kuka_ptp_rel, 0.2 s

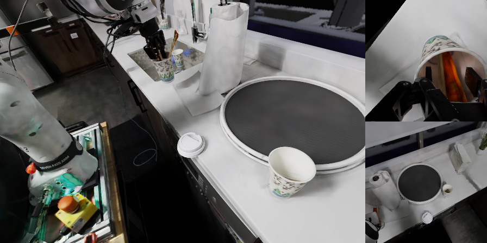R joints 20 -8 8 -142 -8 141 75, 443 222 168, 16 -2 -99, 66 75 9, 50. Camera 282 -495 476, 19 71 -68, 91 -39 -16

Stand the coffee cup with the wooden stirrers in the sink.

PTP_REL {A1 0.81, A2 3.16, A3 1.56, A4 3.65, A5 -1.28, A6 -0.72, A7 1.97}
GRIP(50.3)
